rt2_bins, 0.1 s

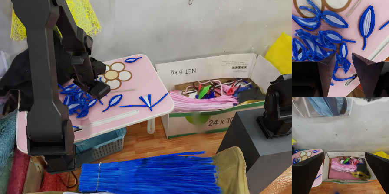R 353 -270 476, 77 1 -64, 2 -100 0, 86. L 331 231 60, 2 1 -100, -75 -66 -2, 35. Camera -276 112 712, 64 -10 -76, -17 -99 -1

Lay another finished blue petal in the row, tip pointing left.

0 128 128 128 128 128 128 0 127 129 128 128 129 129 150
